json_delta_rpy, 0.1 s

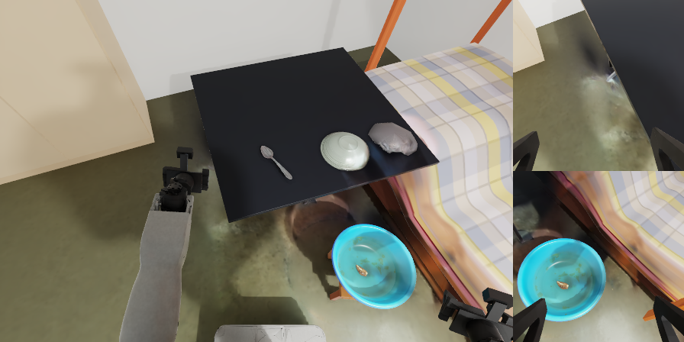R 225 -479 881, 69 -39 -61, -38 -91 16, 89. L 604 281 901, 80 5 -60, -3 -99 -12, 89. Base. Camera 159 62 1606, 54 0 -84, 0 -100 0

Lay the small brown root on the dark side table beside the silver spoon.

{"right": {"position": {"x": -10.7, "y": -4.5, "z": 1.1}, "rotation": {"roll": -0.4, "pitch": 0.0, "yaw": -0.5}}, "base": {"forward": 5.0, "left": 0.2, "turn_left": 0.5}}
